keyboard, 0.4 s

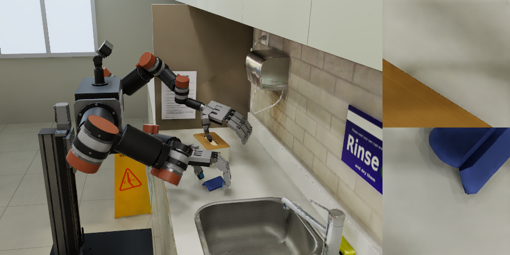R 76 801 1534, 5 100 -1, -76 4 65, 85, tips -102 -51 144, -129 -154 145, -99 -168 142, -73 -187 139. L 153 723 1840, 13 92 37, 99 -11 -8, 144, tips -104 36 147, -158 206 126, -126 220 127, -95 235 127. Camera 840, 0 34 94, 100 0 0

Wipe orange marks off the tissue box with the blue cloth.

R> a2 f9 s1 z3
